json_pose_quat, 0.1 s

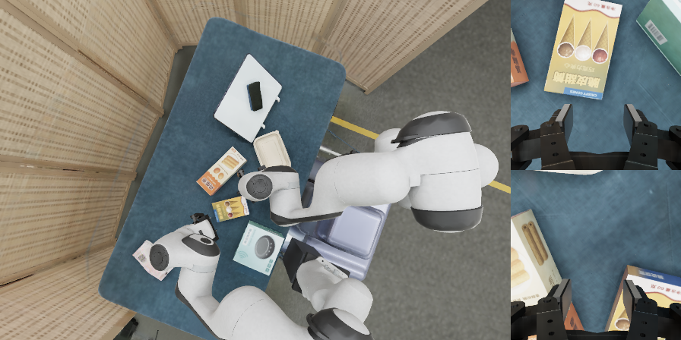R 430 9 117, 14 7 -99, -78 63 -7, 45. L 490 207 141, -18 -17 -97, -77 63 3, 45. Camera 401 -17 1098, 2 -5 -100, -91 -41 0
{"right": {"position": [0.430, 0.009, 0.117], "rotation": [0.080, -0.432, 0.898, 0.001], "gripper": 0.045}, "left": {"position": [0.490, 0.207, 0.141], "rotation": [0.117, 0.427, -0.896, 0.038], "gripper": 0.045}}

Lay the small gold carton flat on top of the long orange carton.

{"right": {"position": [0.403, 0.039, 0.113], "rotation": [0.049, -0.370, 0.928, 0.009]}, "left": {"position": [0.514, 0.196, 0.107], "rotation": [0.136, 0.386, -0.911, 0.050]}}
